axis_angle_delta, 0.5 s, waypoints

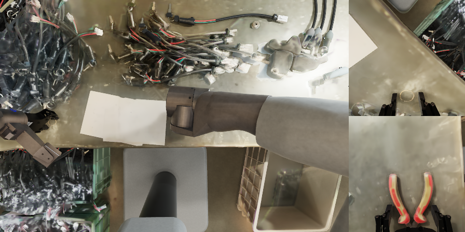R 346 -136 15, -4 -17 -98, -98 18 1, 70. L 331 348 13, 0 0 -100, -69 73 0, 38. Camera 316 -66 699, 4 1 -100, -2 -100 -1

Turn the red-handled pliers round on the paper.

right position: 0.1 0.0 0.2; rotation: -0.03 -0.99 -0.14 0.5; gripper: 2.3
left position: 0.0 0.0 0.0; rotation: 0.04 -0.91 -0.40 0.1; gripper: 3.7
